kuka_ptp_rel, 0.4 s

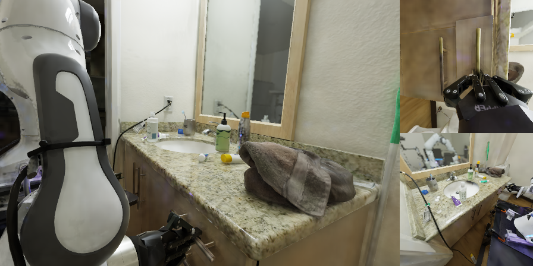R joints -104 59 0 -99 79 97 -66, 117 -579 -86, 98 -10 -18, 18 -8 98, 13. Camera -221 -821 208, 80 58 -14, 59 -80 6

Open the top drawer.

PTP_REL {A1 1.10, A2 -5.23, A3 -4.30, A4 -4.48, A5 -4.24, A6 3.77, A7 2.99}
GRIP(0.0)
